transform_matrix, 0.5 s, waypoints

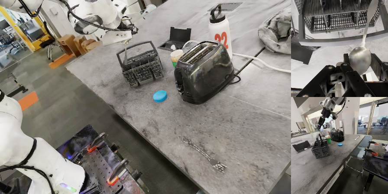R 603 287 277, 36 53 -77, -77 64 8, 40. Camera 195 -615 610, 30 75 -59, 73 -58 -36
matrix: -0.531 -0.766 0.361 0.603 -0.562 0.638 0.527 0.287 -0.634 0.077 -0.769 0.277; gripper: 0.040

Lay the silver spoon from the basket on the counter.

matrix: -0.551 -0.761 0.344 0.587 -0.567 0.643 0.515 0.278 -0.613 0.088 -0.785 0.282; gripper: 0.020
